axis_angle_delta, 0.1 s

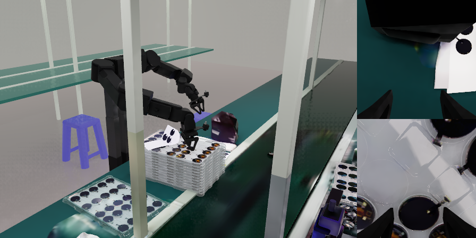R 595 -202 169, 8 10 -99, 76 -65 0, 55. L 357 317 166, 51 8 -86, 18 -98 1, 56. Camera 1376 -1470 861, -52 78 -34, 83 56 0

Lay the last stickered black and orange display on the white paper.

right position: -0.1 0.0 -0.3; rotation: -0.67 0.11 -0.73 0.7; gripper: 3.8
left position: 0.0 0.0 0.0; gripper: 5.7
